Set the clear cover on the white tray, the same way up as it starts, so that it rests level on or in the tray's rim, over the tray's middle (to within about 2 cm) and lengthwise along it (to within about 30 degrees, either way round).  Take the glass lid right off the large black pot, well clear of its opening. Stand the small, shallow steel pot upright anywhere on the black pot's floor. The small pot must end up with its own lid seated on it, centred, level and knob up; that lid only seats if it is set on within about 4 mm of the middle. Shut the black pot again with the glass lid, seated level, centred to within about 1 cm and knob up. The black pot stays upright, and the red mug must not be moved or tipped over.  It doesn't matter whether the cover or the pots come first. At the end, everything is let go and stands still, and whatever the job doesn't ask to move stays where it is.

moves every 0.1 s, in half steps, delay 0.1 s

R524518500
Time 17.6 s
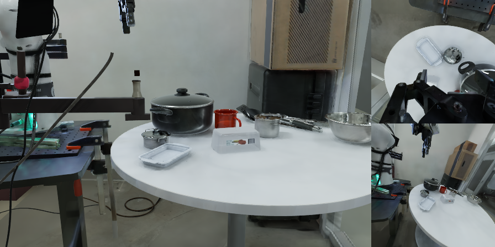C514 R457495511511598482468521592082e332417507

R548536500502500502500
R550536500
R562548497504502504500
R572552494504504502500
R584556493504506502500
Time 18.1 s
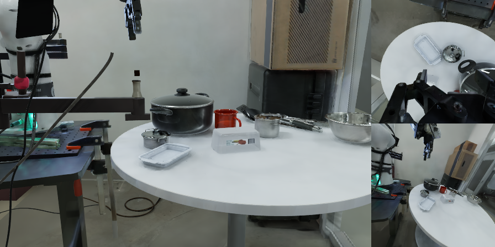C514 R463501512510598483467519592082e339413508

R574544492502504502500
R580546491502504504500
R586548491502504502500
R591552490504504502500
R577544489
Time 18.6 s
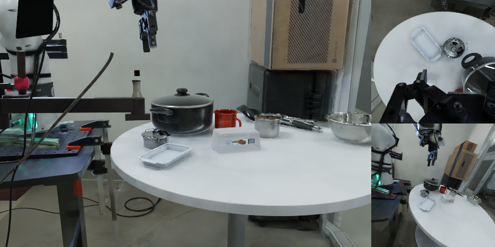C514 R474511512509599486468516593082e356405509

R579548489
R584550491502504502500
R591556490
R577546489
R582550491502504502500
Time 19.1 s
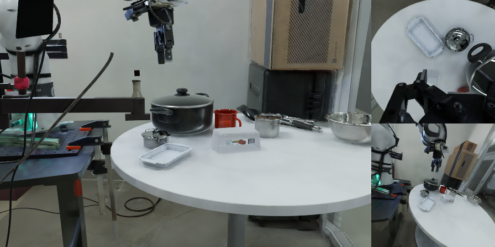C514 R485521512507599489469513594082e375402510

R586552491504504502500
R592556492504504502500
R580546493
R582552495504504502500
R586554497506504499500
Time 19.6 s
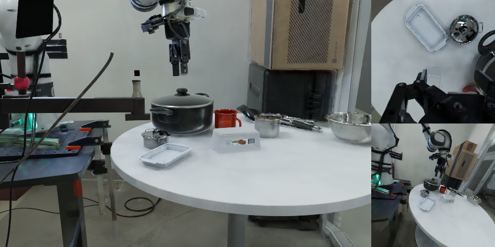C514 R496530511504599489469511595082e393403511

R592558498508504499500
R578548497506504499500
R580552497506502501500
R584554497508502501500
R592558496508500499500
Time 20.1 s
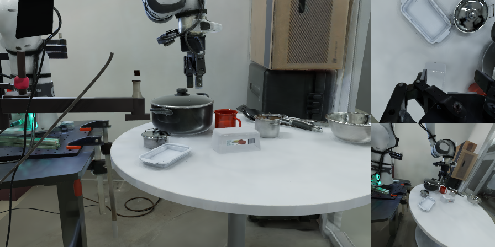C514 R507540511503600492472509595082e409407512

R580548495506500499500
R582552497506500499500
R584556499508500499500
R592560500508500499500
R580550499508500499500
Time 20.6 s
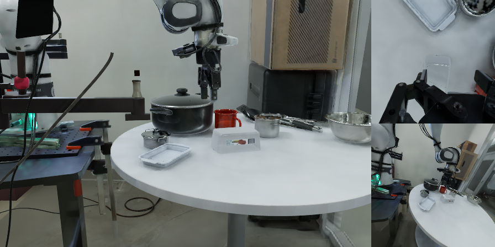C514 R519550511501600494472506596082e423414512

R582552501508500499500
R579550503508500499500
R577546505508500499500
R571542504508500499500
R561534505508500499500
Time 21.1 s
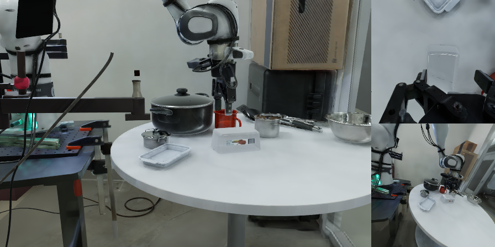C514 R530559510500600496473504596082e435423512

R551528504506500501500
R543520504506500501500
R535516505506500501500
R531512505506500501500
R527510506506500501500
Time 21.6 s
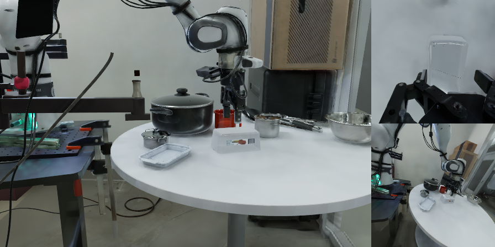C514 R536565510501600497474503596082e441430511

R525508506506500503500
R524508504506500503500
R520506504506500503500
R516502505506500501500
R512500505506498501500
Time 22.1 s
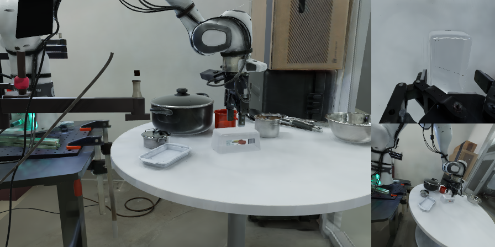C514 R539568510500600497474503597082e444432511

R510496505506498501500
R508494505
R508494505
R506496503
R504498502
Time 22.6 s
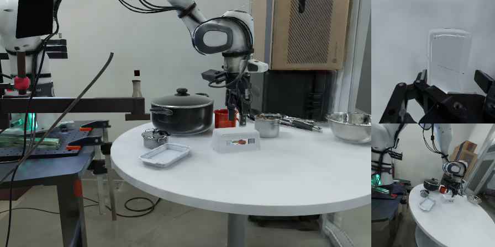C514 R540567511500600499474501596082e444433511

hold
hold
hold
hold
hold
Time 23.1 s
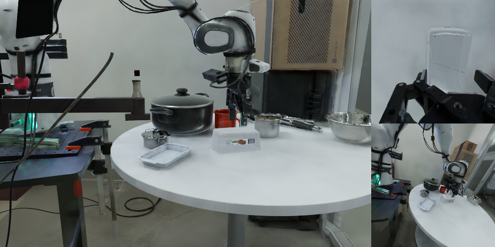C514 R541568511500600500473500596082e445434510

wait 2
R498504498
R498510496500504500500
R496512496
R495516494
R494518495
R495516494498504498500
R498512496
R500508498
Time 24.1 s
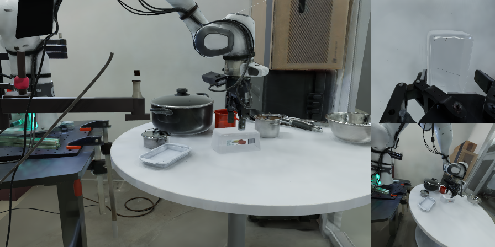C514 R539570511498600501474499597082e445435510

R502504498498504496500
R504502498498504496500
R504502498498504496500
hold
hold
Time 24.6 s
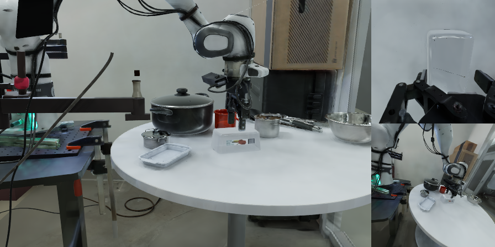C514 R540571511499600501475499597082e446435510

R496502496
R496500496
R496498498
R498498498
R498496498
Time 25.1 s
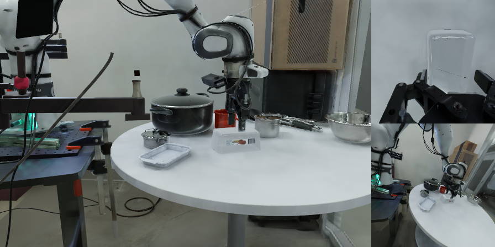C514 R540571510500600500476500597082e446435510

R498496498
R498496498
R498496500
R498496500
R498496500
R498496500
R498496498
R498496498
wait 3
R500506500
R502512500
R504518500
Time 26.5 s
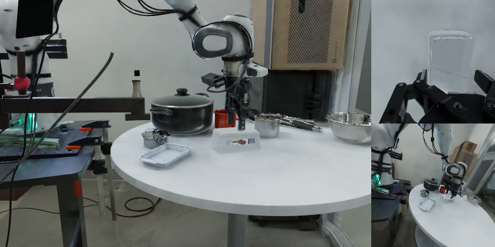C514 R539571510500600500476500597082e445435511

R504522500
R506528499
R506532499
R508528499
R510524499
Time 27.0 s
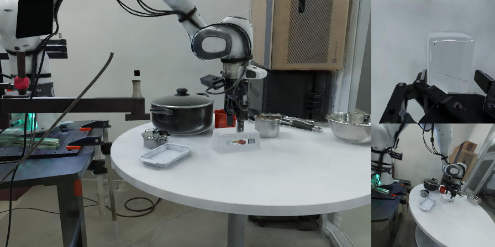C514 R538572510499600500476500597082e446435511

R512518499
R512516499
R512514499
R512514499
R512514499
R512510499
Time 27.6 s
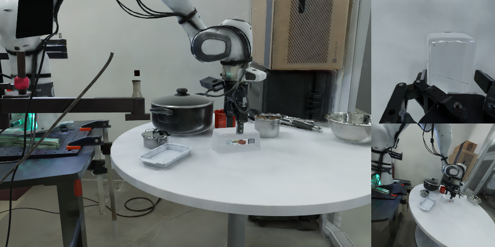C514 R538574510499600500476500597082e446436511

R510506499
R510502499
R506500499
hold
hold
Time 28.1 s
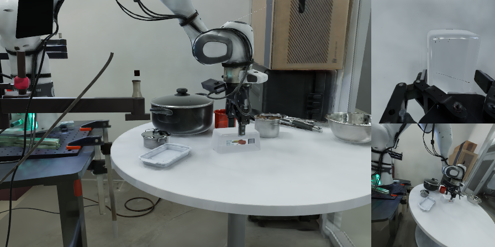C514 R540575510500600500476500597082e447437511

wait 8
R496498502
R496498502
R496498502
R496498502
R496498502500500500460
R498498502500500500460
R498498502502500500460
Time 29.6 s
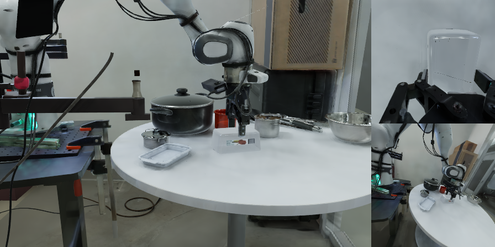C514 R540575510500600500476500597079e447437510

R498498502502500500460
R498498502502500500460
R498498502502500500460
hold
hold
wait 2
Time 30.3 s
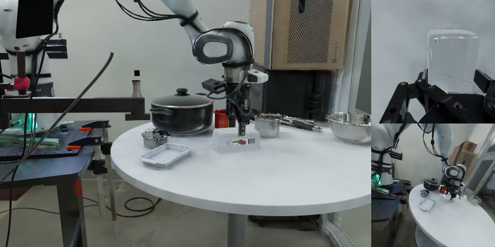C514 R540575510500600500476500597079e447437510

R480480496500492500490
R463462489500486500490
R431436474500470500490
R408416460500458500490
R398416453500454498490
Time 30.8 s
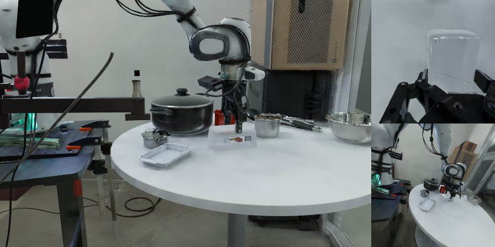C514 R535572509499600501469499595079e444433509

R394424453498456498490
R402440460498460496490
R407460464498460496490
R409474464499458494490
R416484463499460494490
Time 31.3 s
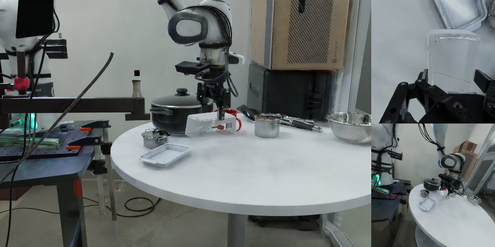C514 R518561501497600501446498584079e430420505

R416494459499462492490
R416498459497462492490
R416502459497462492490
R420504461499462492490
R431502464499466492490
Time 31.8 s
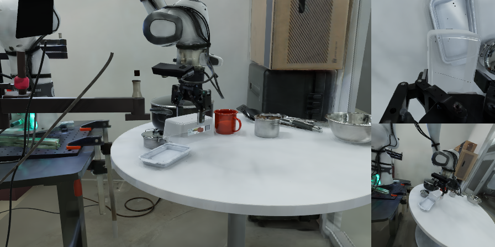C514 R501562494496600501428497569079e422414502

R443500467499470492490
R456498474497476492490
R468496479497480492490
R483494485497484492490
R491496487499488492490
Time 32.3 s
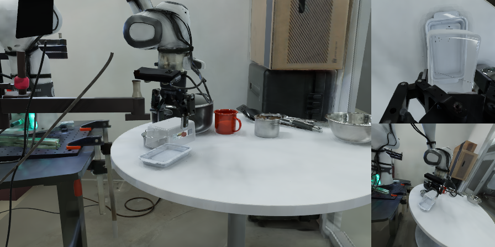C514 R489564489496600501418496557079e417411501

R497500486499490492490
R499502486499490492490
R499504488497492492490
R499506488497492492490
R499506488497492492490
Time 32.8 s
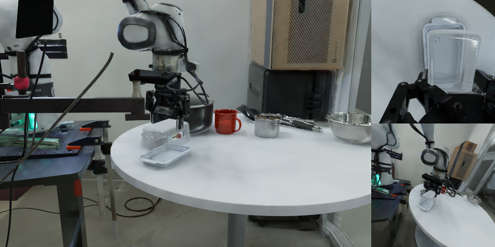C514 R485565488496600501415496553079e416411500

R503506486497492492490
R507502485497494492490
R511500487499496492490
R513498489499496492490
R515498489499498492490
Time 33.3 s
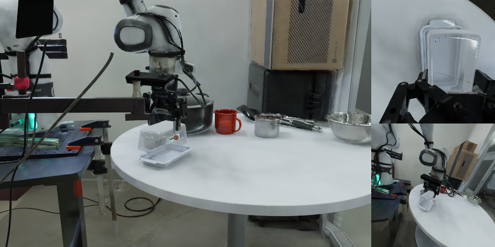C514 R483566488496600501414496551079e416411500

R515498491499498492490
R511498493499498494490
R508500497
R504502498
hold
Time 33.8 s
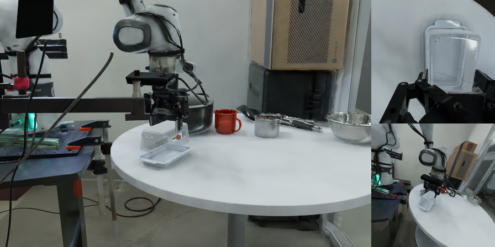C514 R485566487500600500413500549079e416411499

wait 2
R500506498
R500510496
R500514496
R500518498
R500520498
R502520498
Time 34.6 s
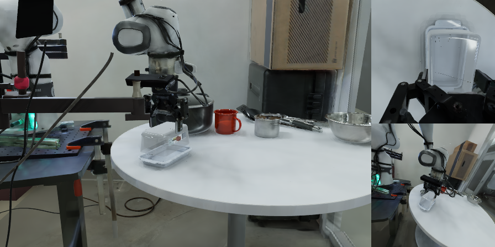C514 R485567487500600501413500549079e417412499

R502518496
R502518496
R503518494
R504518496
R504514496
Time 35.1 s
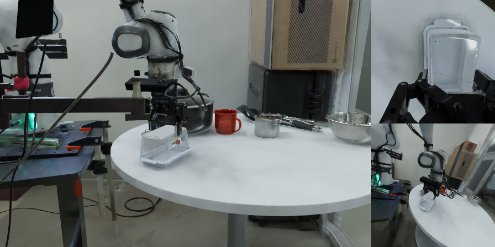C514 R484570487500600501413500550079e419413498

R504510496
R506508495
R506508495
R506508495
R506508495
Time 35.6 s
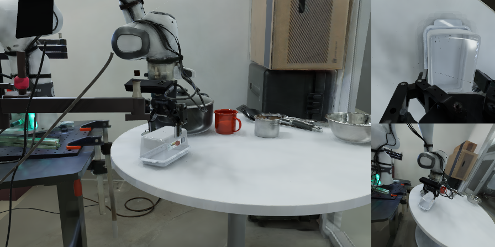C514 R484570487500600501413500550079e419413498

R506508497
R504506498
R502506500
R502506500
R502506500
R502506500500502500514
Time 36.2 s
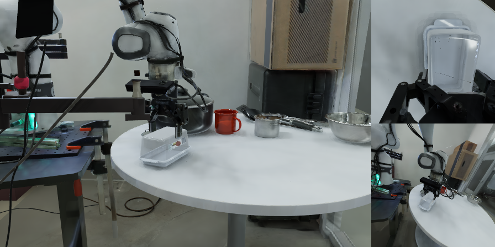C514 R485570486500600500413500549079e420413498

R502506500
R502506500
R502506500
hold
R502494502
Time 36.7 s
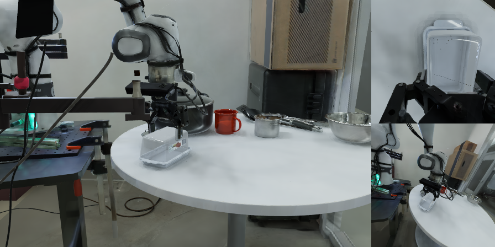C514 R485572486500600501413500549083e421414497

R502490502
R500490502
R498490502
R496490502
R498490502
R498488500
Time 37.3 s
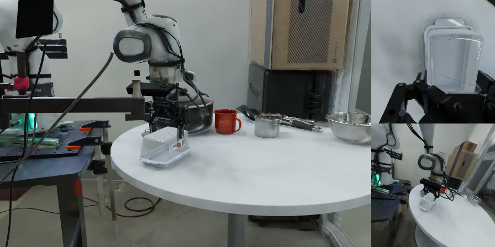C514 R486572486500600500413500550083e422414497

R498488500
R498490500
R496494500
R494496501
R492498503
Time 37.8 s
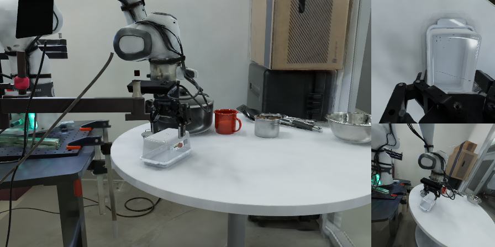C514 R487571485502600500413501550083e421414498

R492498503
R492498503
R494498503
R496498502
hold
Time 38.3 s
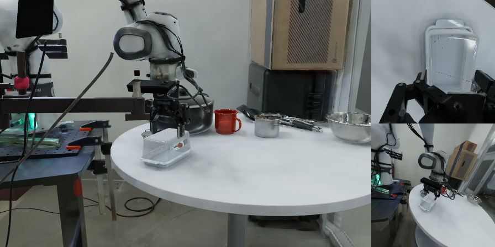C514 R486570486500600500413500549083e420414498

hold
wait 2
R498490498
R498480498
R496466504500498500500
R497456510500496500500
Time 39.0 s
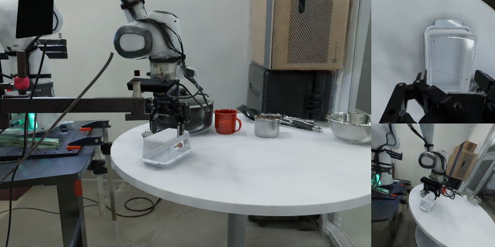C514 R486569486500600500413500549083e419413498

R499450536500488500500
R499450560500484500500
R499452578500480500500
R500456588502478498500
R500458592502480498500
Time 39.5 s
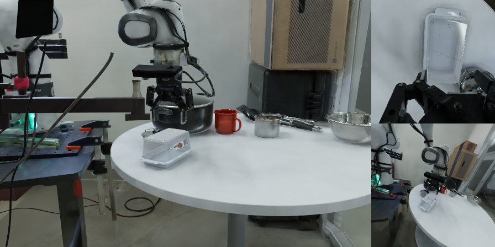C514 R488561494499600499409499542083e413409502

R500460594502480500500
R498468572502484500500
R498470572502484500500
R500468574502484498500
R503466584502482498500
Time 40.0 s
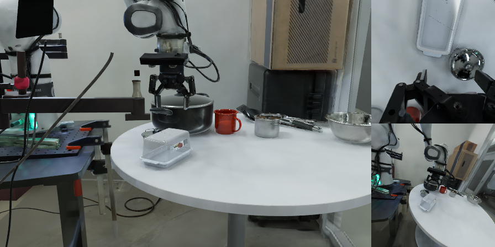C514 R489554509499600499405499531083e407406508

R502472572502484500500
R504468574502484500500
R509466578502484500500
R514464587504482500500
R513470575504486500500
